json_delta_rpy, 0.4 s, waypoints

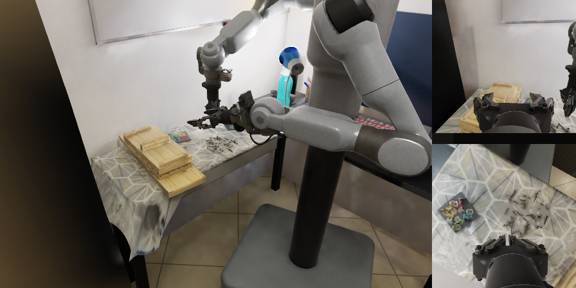R 469 -38 57, -1 -1 -100, -13 99 -1, 10. L 410 200 211, 94 -18 -29, -17 -98 3, 89. Camera -87 1044 682, 39 -77 -51, -89 -45 0

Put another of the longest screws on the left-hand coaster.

{"right": {"position": {"x": 4.6, "y": 17.3, "z": -0.2}, "rotation": {"roll": 0.4, "pitch": -0.9, "yaw": 4.5}}}
